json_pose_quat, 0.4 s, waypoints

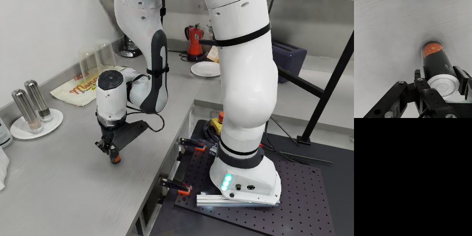R -14 446 72, 8 23 -97, -94 33 0, 41. Camera -485 25 682, 74 25 -62, 32 -95 0
{"arm": {"position": [-0.014, 0.446, 0.072], "rotation": [0.102, -0.575, 0.809, 0.072], "gripper": 0.041}}

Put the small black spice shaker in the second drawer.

{"arm": {"position": [-0.010, 0.439, 0.116], "rotation": [0.100, -0.576, 0.808, 0.068], "gripper": 0.001}}
